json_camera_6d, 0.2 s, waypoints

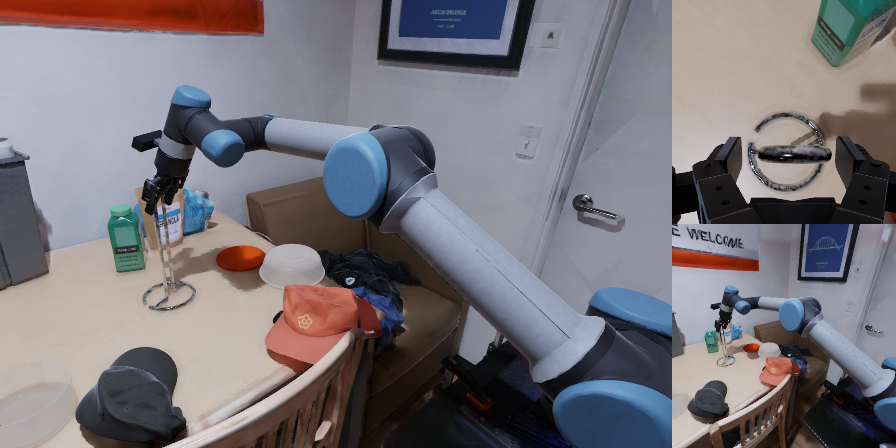R -434 -49 971, -45 76 46, 25 -39 89, 60. Camera 666, 7 -91 -42
{"arm": {"position": [-0.434, -0.049, 0.971], "rotation": [-0.857, -0.516, 0.016, 0.250, -0.388, 0.887], "gripper": 0.060}}

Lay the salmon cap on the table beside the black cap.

{"arm": {"position": [-0.434, -0.055, 0.969], "rotation": [-0.854, -0.520, 0.013, 0.251, -0.390, 0.886], "gripper": 0.059}}
